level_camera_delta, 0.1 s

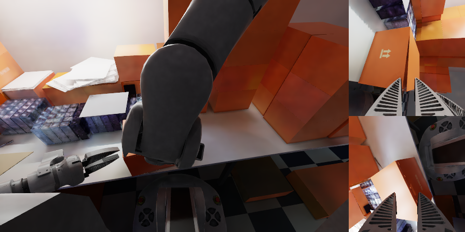R -49 425 279, -11 85 51, -21 48 -85, 55. L -237 492 292, 72 32 62, 24 -95 20, 31. Base. Head 0 44. Camera 682, 0 70 71, 100 1 0

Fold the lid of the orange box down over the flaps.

R497510487505487493499 L500500501500500500499 B500500500 E500500
